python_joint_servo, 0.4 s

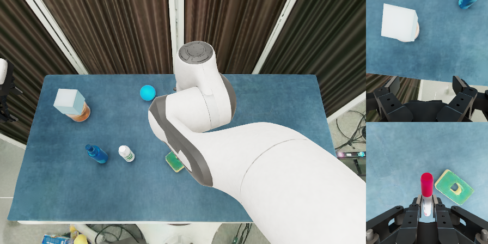R joints 27 14 1 -118 0 131 78, 516 22 168, -2 -1 -100, -100 8 2, 16. L joints 29 5 6 -121 -2 126 66, 458 563 225, 0 -2 -100, -96 -27 0, 85. Camera 216 -4 877, 37 7 -93, 15 -99 -2
right.servo_j([0.479, 0.249, 0.009, -2.053, -0.003, 2.288, 1.353])
right.gripper.move(0.016)
left.servo_j([0.499, 0.093, 0.113, -2.111, -0.040, 2.194, 1.148])
left.gripper.move(0.085)

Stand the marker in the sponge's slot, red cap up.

right.servo_j([0.644, 0.355, -0.008, -1.894, -0.266, 1.971, 1.708])
right.gripper.move(0.000)
